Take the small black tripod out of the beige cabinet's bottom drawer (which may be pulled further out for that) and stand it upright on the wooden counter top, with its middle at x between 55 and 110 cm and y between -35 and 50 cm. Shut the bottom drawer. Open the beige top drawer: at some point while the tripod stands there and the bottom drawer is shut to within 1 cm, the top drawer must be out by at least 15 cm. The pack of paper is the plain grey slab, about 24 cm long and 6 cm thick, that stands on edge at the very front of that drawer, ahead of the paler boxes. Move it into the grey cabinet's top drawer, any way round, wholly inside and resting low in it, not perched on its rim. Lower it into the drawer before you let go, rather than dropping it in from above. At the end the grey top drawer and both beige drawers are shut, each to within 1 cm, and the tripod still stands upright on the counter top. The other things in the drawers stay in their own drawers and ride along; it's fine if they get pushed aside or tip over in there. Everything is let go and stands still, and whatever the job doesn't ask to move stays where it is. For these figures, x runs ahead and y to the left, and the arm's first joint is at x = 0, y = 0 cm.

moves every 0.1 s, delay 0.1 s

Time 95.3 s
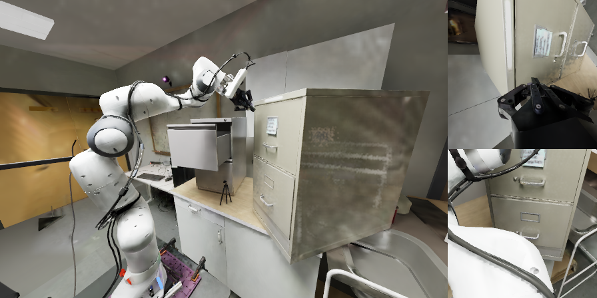C514 R541490438577560522442580483000e410509357

R451514485499494501500
R456515487499493502500
R454517489498486503500
R453518490497479504500
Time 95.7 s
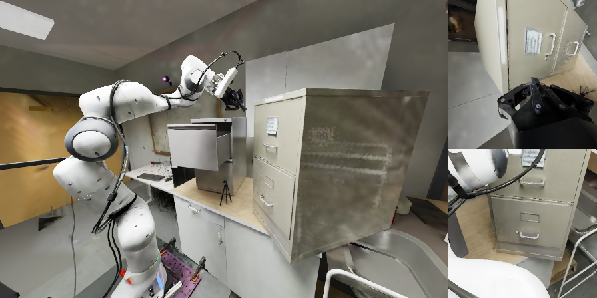C514 R529490436576560525443580480000e402510350

R451520491497474505500
R450521491497471505500
R449521492497470505500
R449521494497470504500
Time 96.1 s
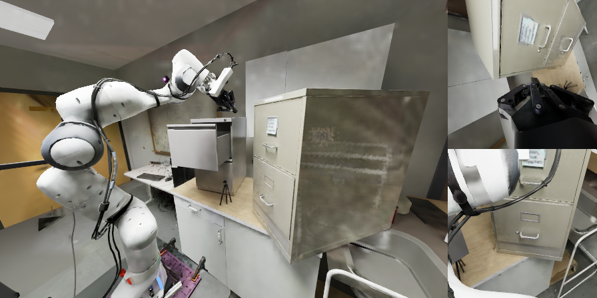C514 R515492435564565541447576462000e397513340

R449521495498470504500
R449522497498469504500
R451523498498469505500
R453524500498469505500
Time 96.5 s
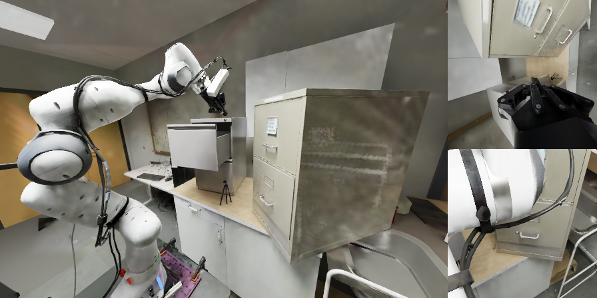C514 R503495434550569553456572447000e397516331

R453527503499473504500
R453530506499476503500
R463527505500482502500
R465530507501488502500
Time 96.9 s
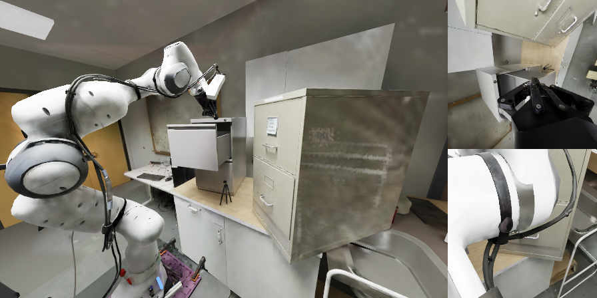C514 R489500437532573561469569435000e399519323

R466534508502493502500
R463539511502495501500
R468533510503497500500
R469534512503499500500
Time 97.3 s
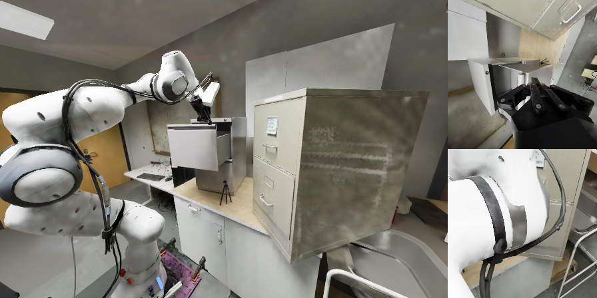C514 R481507439528574561472567432000e398521320

R469536513504500501500
R468540515504501501500
R474535511504501501500
R479533515504501501500
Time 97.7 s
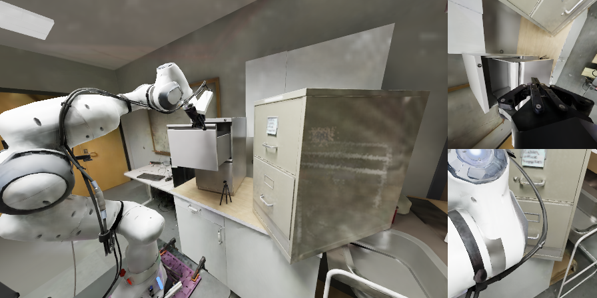C514 R473515444527574561473567431000e395523317

R483531518504501501500
R492524520504502501500
R499518520505502501500
R504512518505502501500
